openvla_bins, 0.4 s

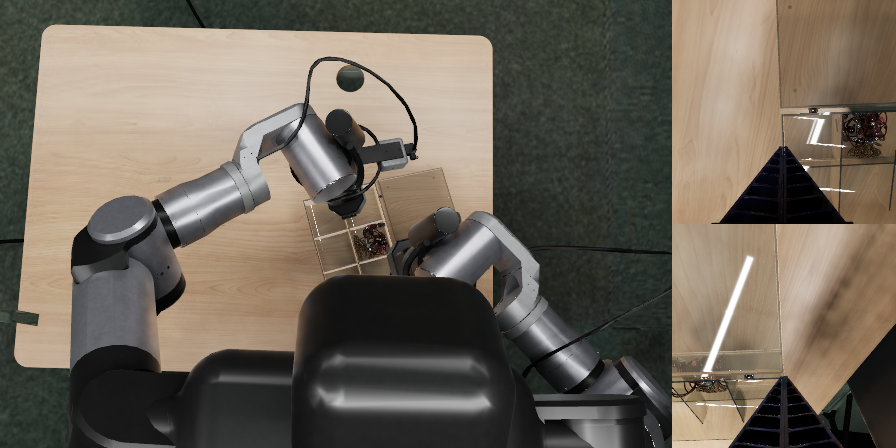R 89 107 1329, -20 21 96, 26 95 -15, 2. L 24 -57 1354, 25 13 96, 25 95 -19, 3. Camera 1403, 0 -16 -99

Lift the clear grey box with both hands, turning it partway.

104 133 139 128 137 172 0 135 126 140 128 135 173 0
